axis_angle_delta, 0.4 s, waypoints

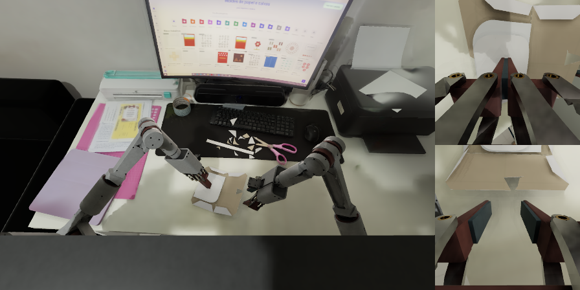R 338 -108 52, 10 30 -95, 95 -33 0, 41. L 393 34 22, -16 -47 -87, -29 -82 49, 0. Base. Head 0 58. Camera 117 -1 729, 53 0 -85, 0 -100 0

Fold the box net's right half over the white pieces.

right position: 0.3 -0.4 -2.5; rotation: 0.92 -0.39 -0.07 5.5; gripper: 3.9
left position: 0.0 0.0 0.0; rotation: 0.75 0.66 -0.07 0.2
base: 0.0 0.0 -0.1
